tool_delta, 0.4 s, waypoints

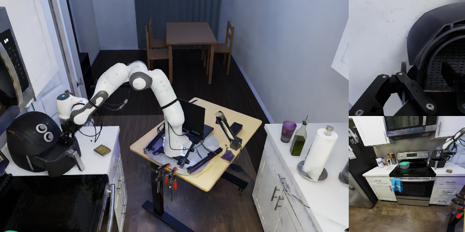R -665 1059 1287, -13 99 7, -38 1 -93, 60. Camera 1160, 0 56 83, 100 0 0

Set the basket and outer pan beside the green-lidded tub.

R499496507499498500501
